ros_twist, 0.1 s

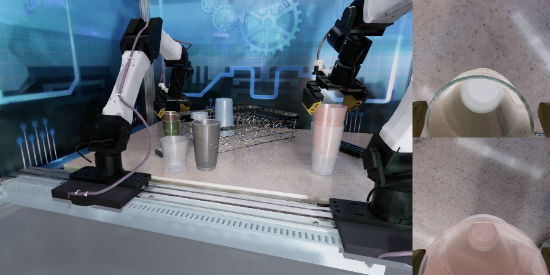R 259 -217 178, 38 18 -91, 43 -90 0, 92. L 468 345 98, 16 28 -95, 79 -61 -5, 92. Camera -508 -101 294, 92 28 -27, 29 -96 0

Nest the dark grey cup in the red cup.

right_twist: {linear: {x: 0.005, y: 0.001, z: 0.094}, angular: {x: 0.01, y: -0.03, z: 0.00}}
right_gripper: {position: 0.093}
left_twist: {linear: {x: 0.000, y: -0.001, z: 0.085}, angular: {x: 0.00, y: 0.00, z: 0.00}}
left_gripper: {position: 0.093}
